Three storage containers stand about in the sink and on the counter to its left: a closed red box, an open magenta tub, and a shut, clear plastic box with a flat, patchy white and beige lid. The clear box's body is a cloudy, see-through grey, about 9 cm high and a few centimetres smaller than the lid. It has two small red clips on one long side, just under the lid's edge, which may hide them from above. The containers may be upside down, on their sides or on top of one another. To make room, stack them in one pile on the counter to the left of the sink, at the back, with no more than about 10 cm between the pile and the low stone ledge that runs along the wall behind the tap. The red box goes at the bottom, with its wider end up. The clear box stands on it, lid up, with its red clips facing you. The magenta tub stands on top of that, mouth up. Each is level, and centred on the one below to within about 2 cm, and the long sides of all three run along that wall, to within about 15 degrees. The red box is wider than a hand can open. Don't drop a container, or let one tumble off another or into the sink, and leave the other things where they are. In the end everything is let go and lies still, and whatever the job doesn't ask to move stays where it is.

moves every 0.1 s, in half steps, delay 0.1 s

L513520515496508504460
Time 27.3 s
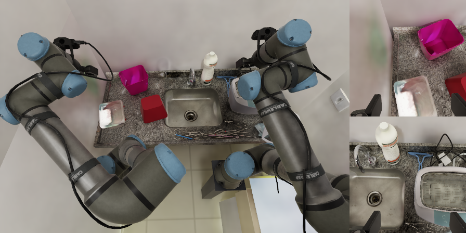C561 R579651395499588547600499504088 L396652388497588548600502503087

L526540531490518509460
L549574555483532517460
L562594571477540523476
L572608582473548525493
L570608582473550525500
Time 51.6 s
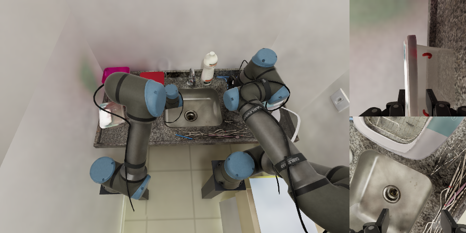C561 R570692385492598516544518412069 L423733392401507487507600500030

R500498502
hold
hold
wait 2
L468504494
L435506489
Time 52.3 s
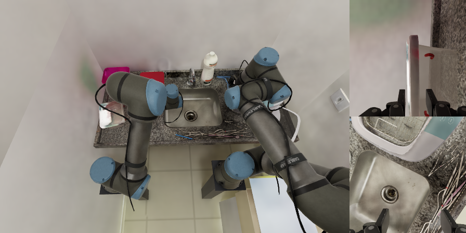C561 R571691385492598515544517412069 L422733392401505487505600500030

L433504490
L460500494
L486498499502498500470
L494496498502498500470
L500490500502498500472
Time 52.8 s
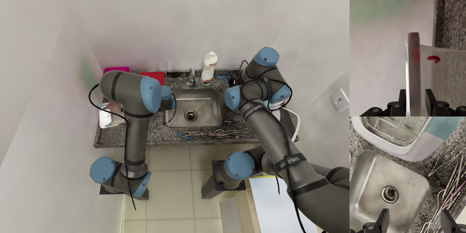C561 R571691385492598515544517412069 L413734390401505486505600500021

L500484500500500500485
L500464500500500500485
L500446502500500500485
L500458502
L500480500
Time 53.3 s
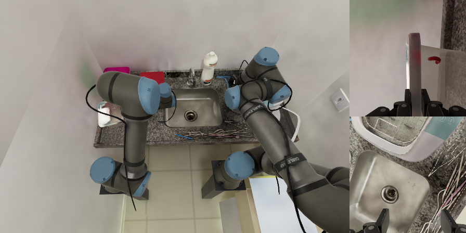C561 R571691385492598515544517412069 L413727390401505486505600500015

hold
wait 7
L510494499501500488490
L520488497501500478490
L542466504502510454490
L555452511503520438490
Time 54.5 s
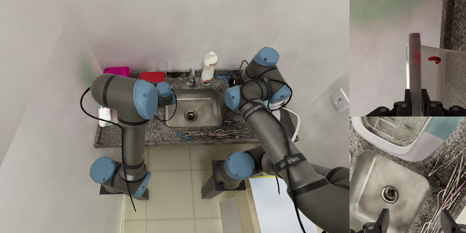C561 R571691385492598515544517412069 L415725390402515486515599501015

L552432529506540434490
L538424540511552443490
L523416551516564463490
L519416555521568477490
L515426553522566495490
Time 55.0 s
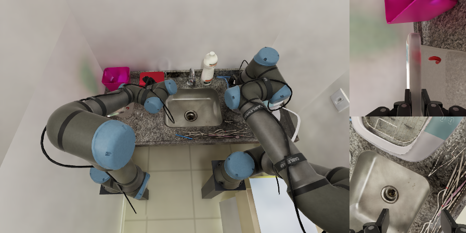C561 R571691385492598515544517412069 L424709398418553522554584494015

L519434553522562505490
L525446551523558513490
L533454550523556517490
L545466550523558521490
L555472553525560525490
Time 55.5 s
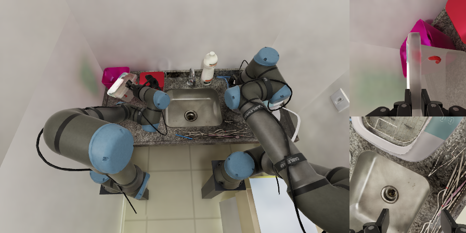C561 R571691385492598515544517412069 L430695410437542566544589486015

L567486556526566529490
L575496560526570531490
L581514558524572531490
L583528558522572531490
L575538546517562527490
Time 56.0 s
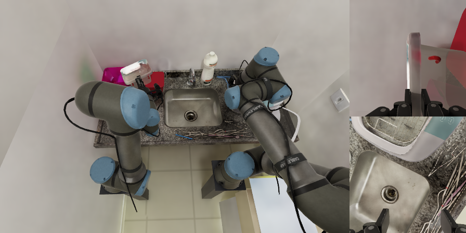C561 R571691385492598515544517412069 L446693423476515596516598489015

L564538537513554523490
L541536522509534514490
L525532515507522510490
L510526507502508504490
L502520504
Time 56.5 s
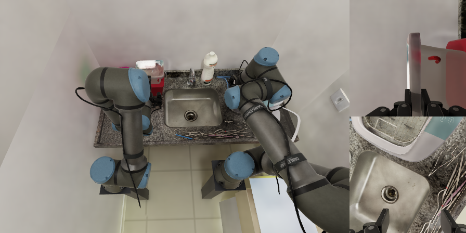C561 R571691385492598515544517412069 L458701429507505600499600495015

L500510502
L500506500
hold
hold
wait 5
L500502500500500500530
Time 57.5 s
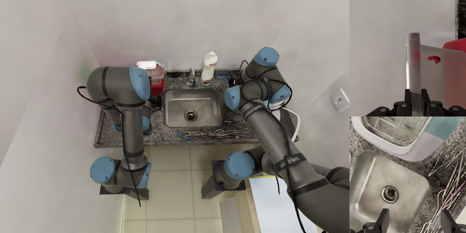C561 R571691385492598515544517412069 L458703429507505600499600495015

L500502500500500500530
L497500484500500500530
L496496468500500500519
L468494468480494503506
L439490483460486506500
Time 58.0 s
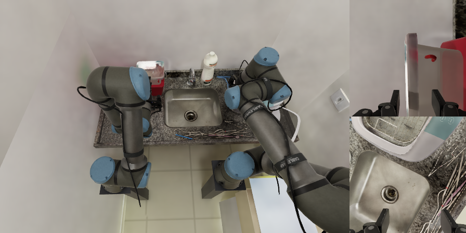C561 R571691385492598515544517412069 L457703426507507600499600493045

L411486493444480507500
L406488495442480507500
L397498491440484507500
L393508490438488507500
L392524504432488506500
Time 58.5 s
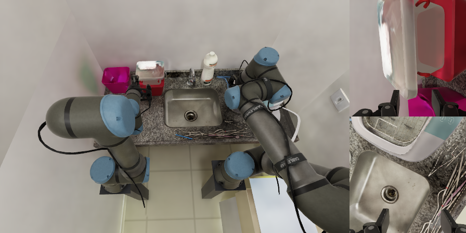C561 R571691385492598515544517412069 L438703424493548587497587451045

L393534520428488506500
L396542536424488506500
L400542539424488508500
L410538541428488508500
L416534539434488508500
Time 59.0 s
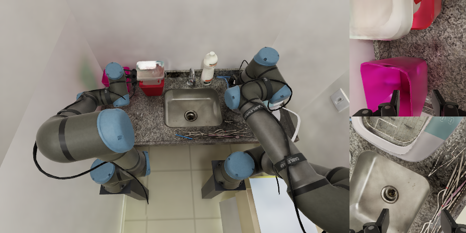C561 R571691385492598515544517412069 L414711429483588545500546411045

L434524532450490505500
L449516525462492504500
L475508511482496501500
L488504505492498500500
hold
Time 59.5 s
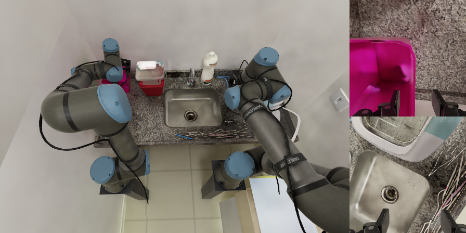C561 R571691385492598515544517412069 L402716435479597514505515401045

hold
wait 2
L492526506
L485554511
L481576511
L482574509
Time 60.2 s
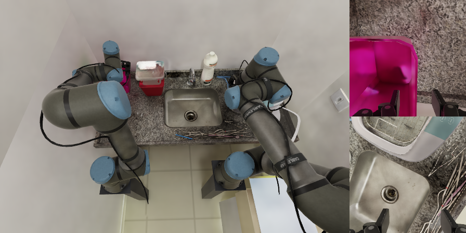C561 R571691385492598515544517412069 L401722436478597514505515401045

L490552507
L494530502
L498508500500500500460
L498504498500500500460
L500494500500500500460
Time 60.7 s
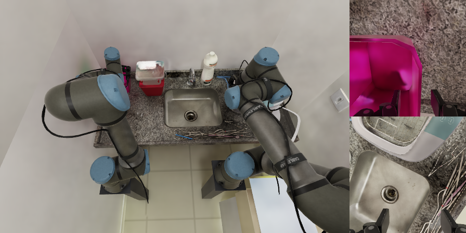C561 R571691385492598515544517412069 L399730437478597514505515401034

L500486500500500500474
L500460500500500500490
L500436500502500500495
L498448500502500500495
L500476500500500500495
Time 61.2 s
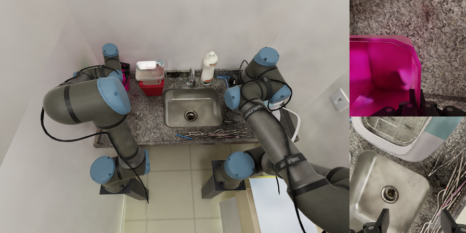C561 R571691385492598515544517412069 L399723437479597514505515401004

hold
hold
hold
hold
L518448497504498502495
L536398494508496506495
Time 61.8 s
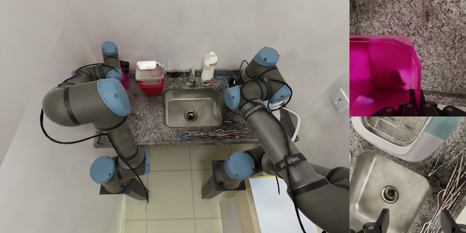C561 R571691385492598515544517412069 L399721437478597513505515401004

L548354491510494507495
L546354492510494507495
L542354492510494507495
L542354492510494507495
L563366489508496506495
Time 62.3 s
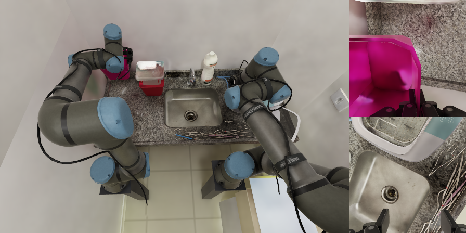C561 R571691385492598515544517412069 L409691436473594519508522403004

L585378485506498502495
L617420482500502498495
L631448483494504496495
L647488482490508495495
L647504482488510493495
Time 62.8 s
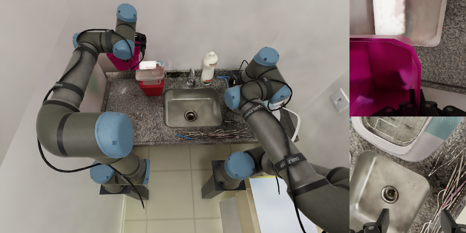C561 R571691385492598515544517412069 L432671432473594520508523403004

L631518483488510493495
L611514486490508493495
L570518490494504494495
L544520494496502496495
L516520497
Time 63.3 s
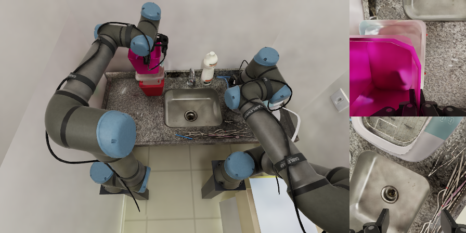C561 R571691385492598515544517412069 L457674429479597514503515401004

L508518500
L500510500
L500506500
hold
hold
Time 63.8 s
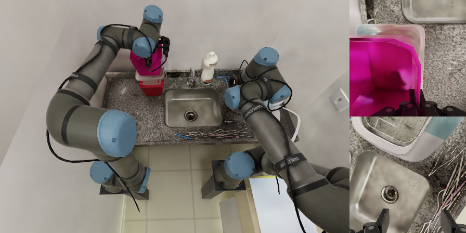C561 R571691385492598515544517412069 L458676429479597514503515401004

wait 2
L500500500500500500540
L500500500500500500540
L504484498500500500540
L508468496500500500540
L515430481500500500540
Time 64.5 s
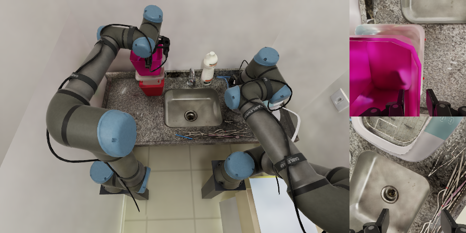C561 R571691385492598515544517412069 L458675429479597513503514401037

L520404469500500500540
L521408445500500500530
L516432431502500500518
L507468450502500500505
L503484478
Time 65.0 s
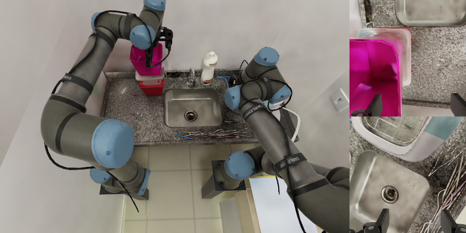C561 R571691385492598515544517412069 L462659419479597513503514401087

hold
hold
hold
hold
hold
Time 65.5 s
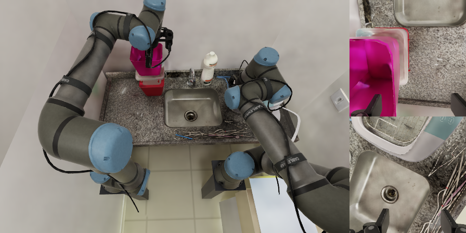C561 R571691385492598515544517412069 L462659418479597514503515401087

hold
hold
hold
hold
hold
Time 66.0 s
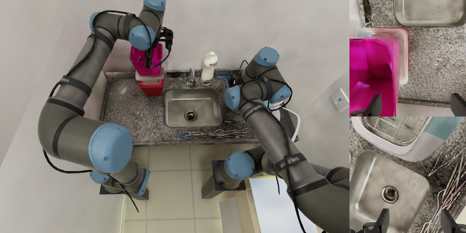C561 R571691385492598515544517412069 L462658418479597514503515401087

hold
hold
hold
hold
hold
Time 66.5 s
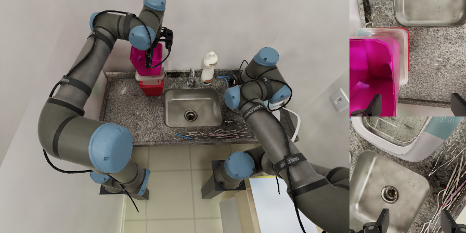C561 R571691385492598515544517412069 L462658418479597514503515401087

done
